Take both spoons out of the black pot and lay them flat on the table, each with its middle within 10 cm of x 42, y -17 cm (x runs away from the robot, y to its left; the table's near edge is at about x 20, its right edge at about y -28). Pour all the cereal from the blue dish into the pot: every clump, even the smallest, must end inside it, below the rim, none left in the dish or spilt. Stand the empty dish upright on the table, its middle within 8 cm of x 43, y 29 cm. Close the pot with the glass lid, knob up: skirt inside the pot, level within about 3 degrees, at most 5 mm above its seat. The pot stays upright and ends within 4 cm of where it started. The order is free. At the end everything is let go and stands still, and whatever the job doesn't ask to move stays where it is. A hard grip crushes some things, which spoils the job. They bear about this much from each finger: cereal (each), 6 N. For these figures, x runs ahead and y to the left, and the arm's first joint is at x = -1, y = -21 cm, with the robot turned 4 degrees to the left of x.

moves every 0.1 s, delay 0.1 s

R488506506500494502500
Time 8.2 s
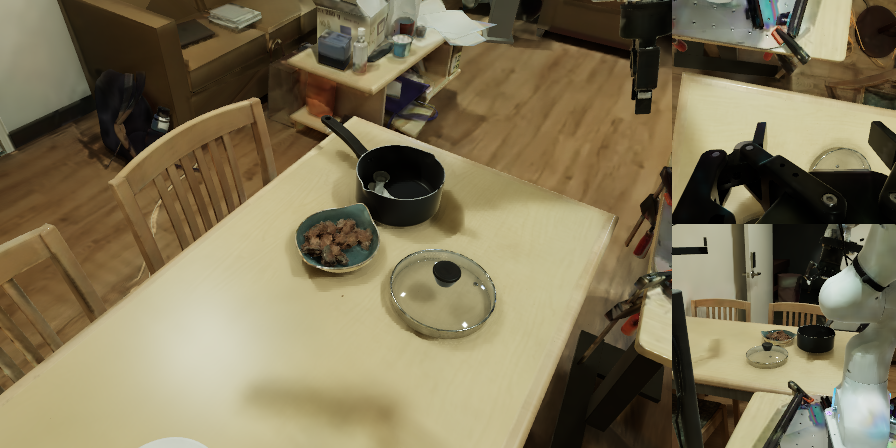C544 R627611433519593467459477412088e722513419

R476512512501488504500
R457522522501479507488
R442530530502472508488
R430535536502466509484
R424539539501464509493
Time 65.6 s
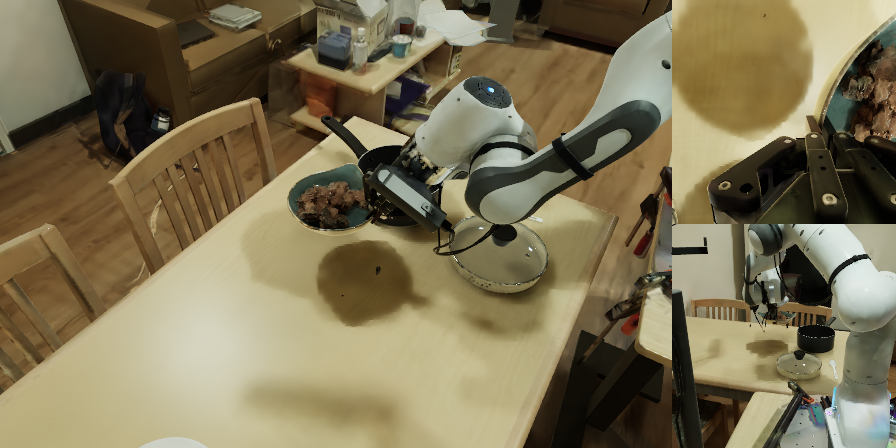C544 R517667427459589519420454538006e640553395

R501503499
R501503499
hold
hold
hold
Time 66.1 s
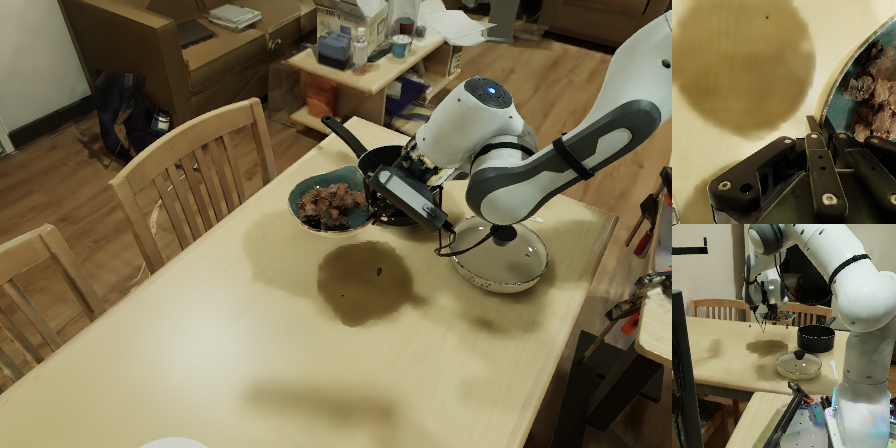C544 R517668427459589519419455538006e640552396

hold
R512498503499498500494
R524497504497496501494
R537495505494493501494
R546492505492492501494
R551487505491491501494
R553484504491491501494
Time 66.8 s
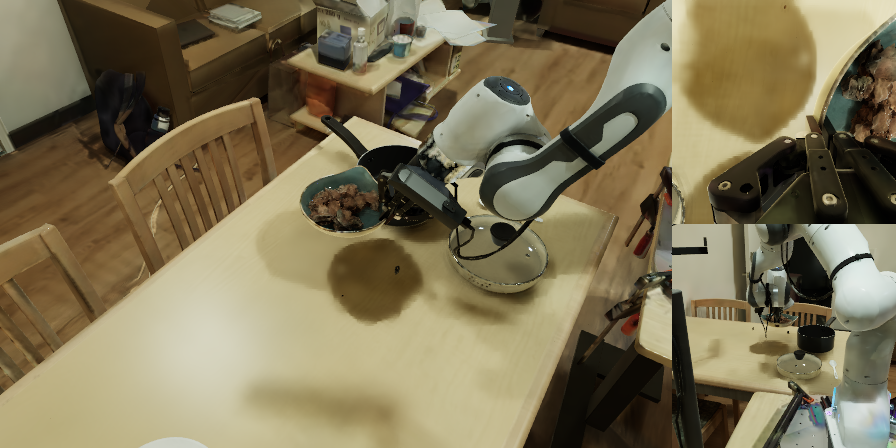C544 R527669429456589513417454533006e643545405

R554483504491491501494
R554484504491491502494
R554485506490491502494
R550487509490492501494
R540489510492495500494
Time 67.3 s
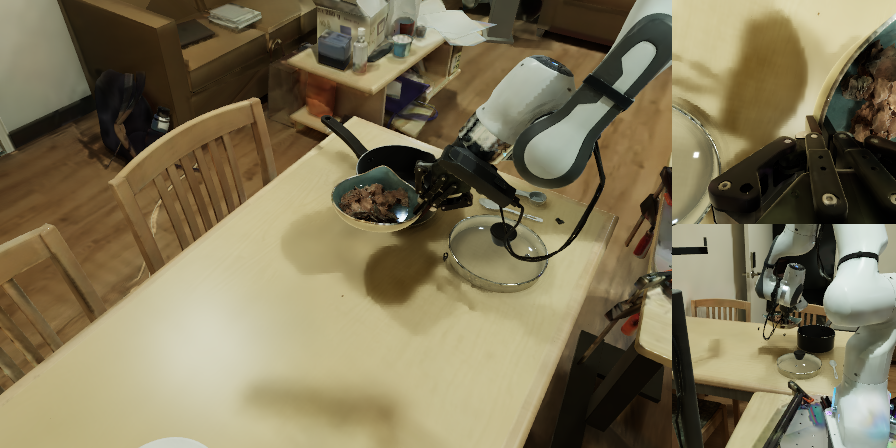C544 R543665430452588497415455527006e649533426

R532492513490497500494
R522494510491499500494
R520495510486499500494
R515494514483500501494
R511494517479501501494
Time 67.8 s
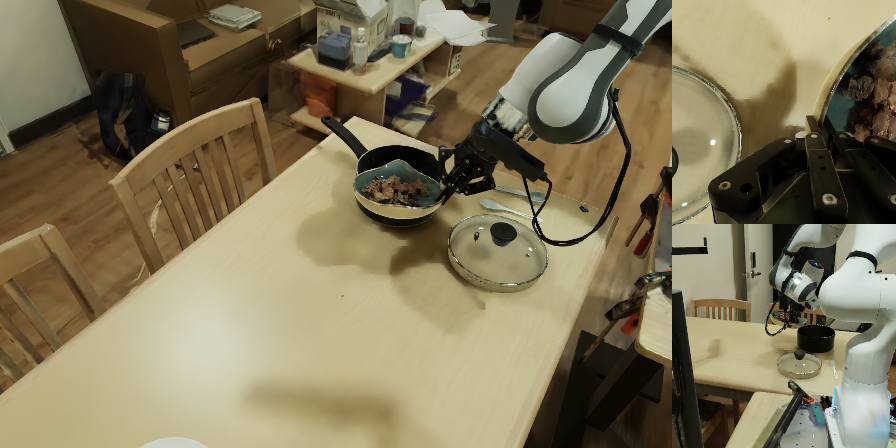C544 R553660436450585484415455527006e659529448

R506496519475501500493
R501498518473502500494
R497498514472502501493
R492496509472502502494
R487494506471502503494
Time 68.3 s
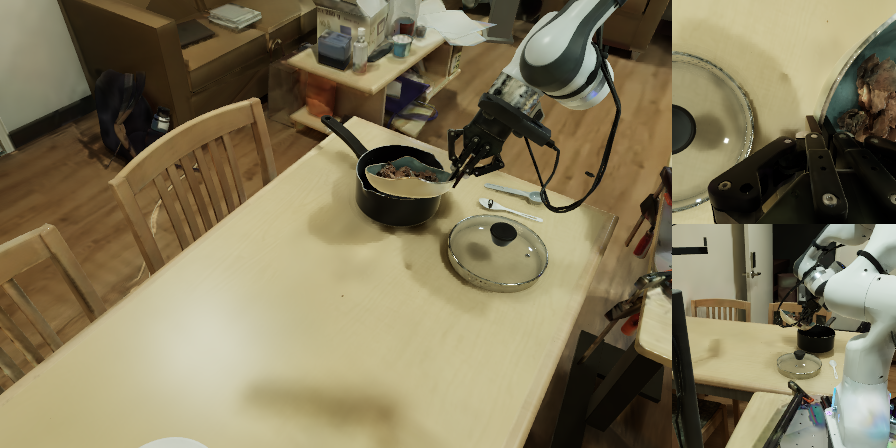C544 R558660446451580465414463536006e669532466

R485493505471502503494
R484492505470502504494
R484491505470503504493
R484490505469503504494
R484489505469503504494
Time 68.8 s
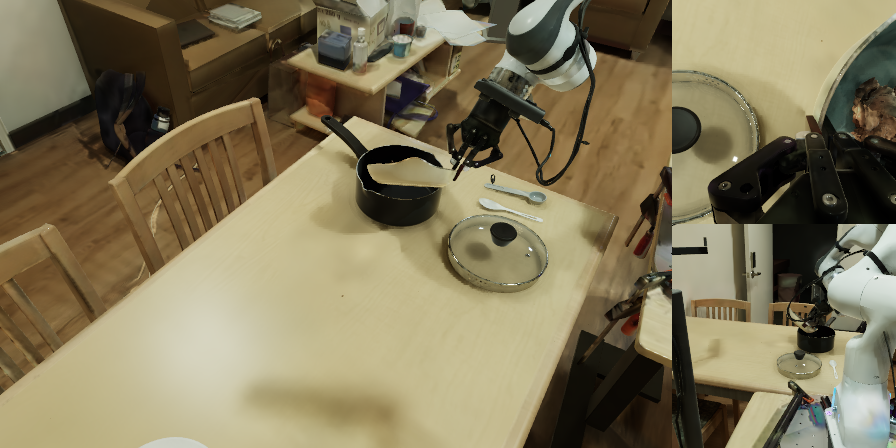C544 R559660450450569447415472544006e674537477

R484488504469502504493
R484488505470502504494
R485487505470502504494
R485486506470502504493
R487484507469502504493
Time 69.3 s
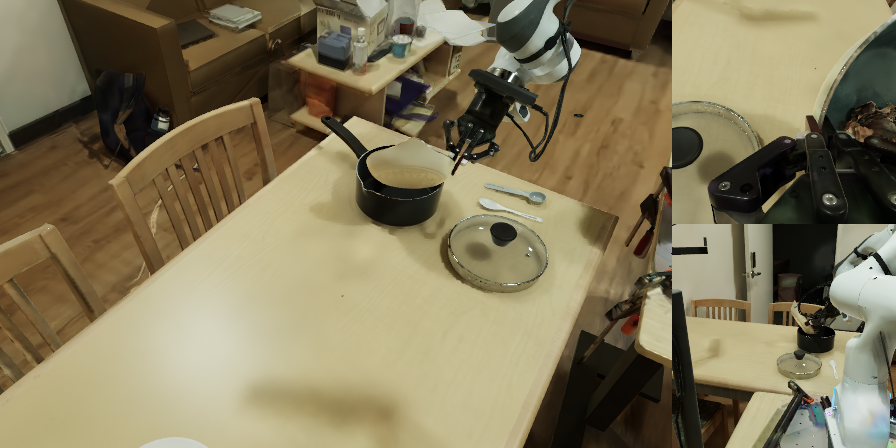C544 R558657454448549431416483551006e678546488

R487482509469502504493
R488482511469502503493
R489481514468502502493
R490482516468502502493
R491483517468501502493
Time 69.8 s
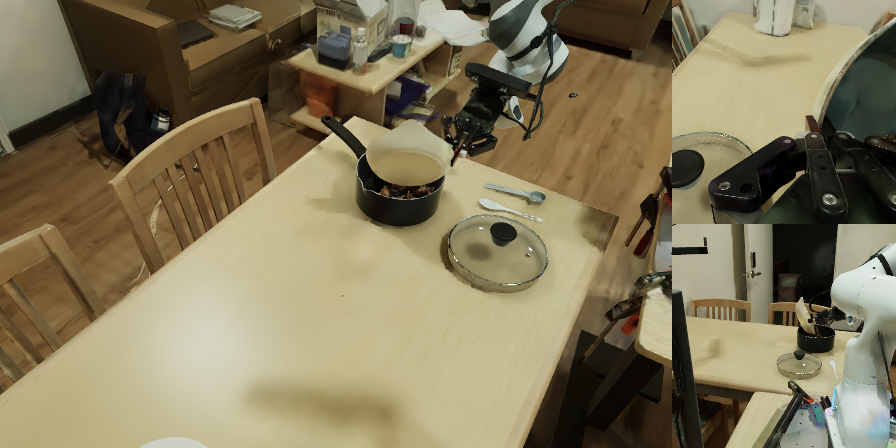C544 R558654458446530422417492555007e680555494

R491485516470501501493
R492487515472500501493
R493490509478500500493
R493491505483499500493
R495492501487499499493
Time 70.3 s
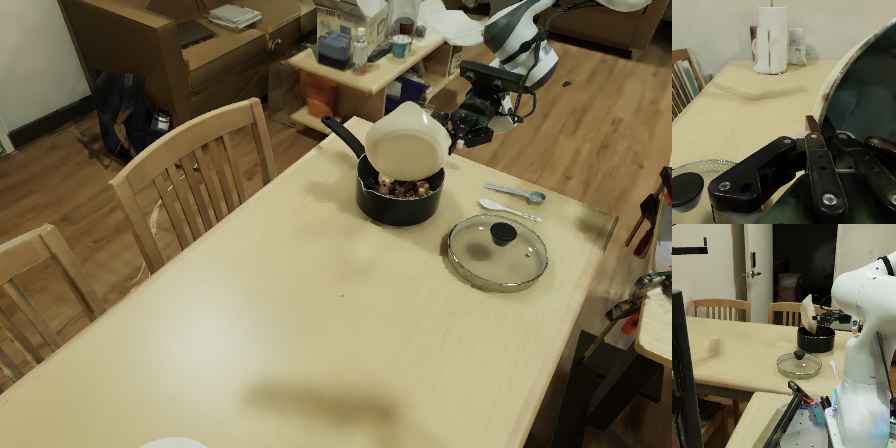C544 R557652463444512418418501557007e682564499

R496492499489499499493
R497492498490499499493
R497492498490499499493
R497494498491499499493
R497496499493499499493
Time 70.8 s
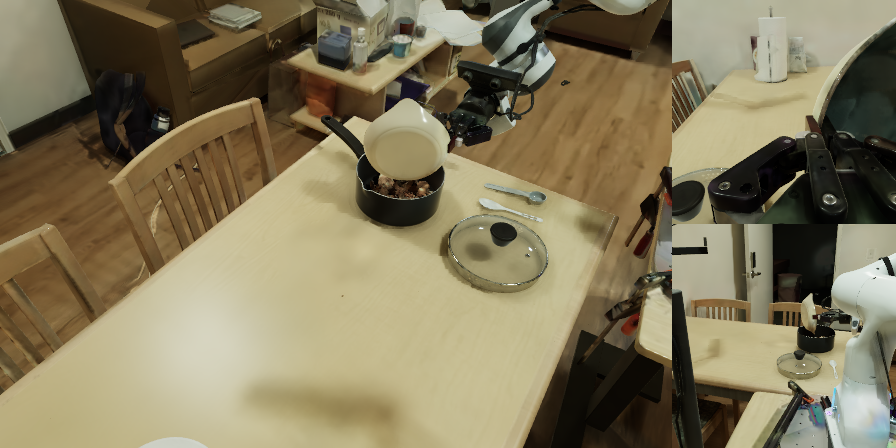C544 R556650463444508417417505556007e682566500

R498499499496499500493
R498500499
R498500498
R499500498
hold
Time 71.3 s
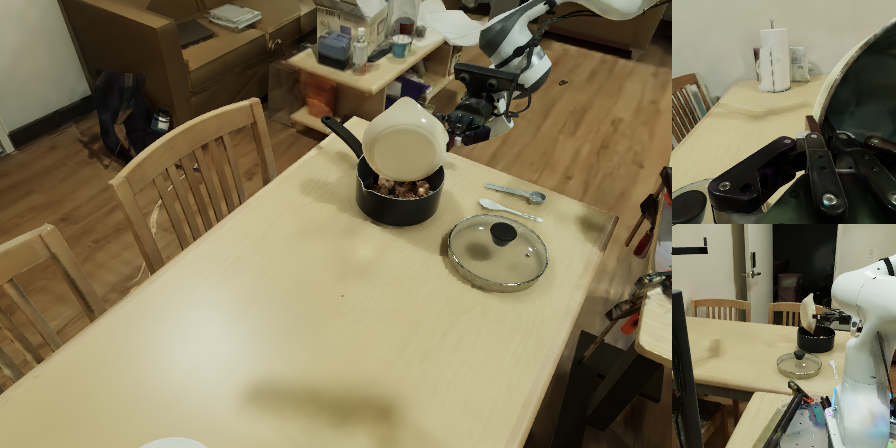C544 R556650463445504417417507555007e681569501

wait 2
R502499501
R502499501
R502499501
R502499501
R501500493509500499493
R501502484517499498493
R501505474527499498493
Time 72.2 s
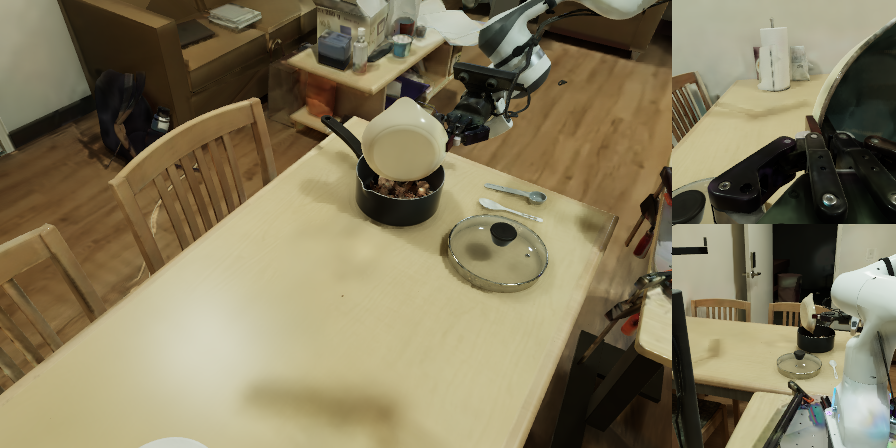C544 R555650463445507417417506556007e680565499

R502506465534498497493
R506507460538496497493
R510508461540495497493
R515510465540495498493
R517512469540495499493
